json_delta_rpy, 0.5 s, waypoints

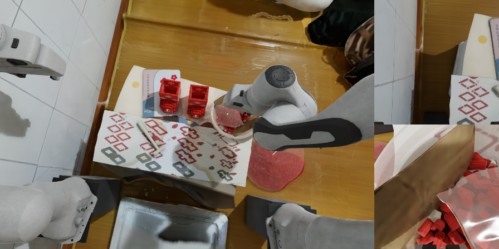R 379 -207 67, 0 0 -100, 16 99 0, 7. L 331 408 313, 2 -1 -100, 3 -100 1, 78. Camera 114 -10 806, 25 3 -97, 11 -99 0

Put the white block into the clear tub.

{"right": {"position": {"x": -2.3, "y": -0.8, "z": -0.8}, "rotation": {"roll": -0.2, "pitch": 0.3, "yaw": 0.2}, "grip": 0.22}}
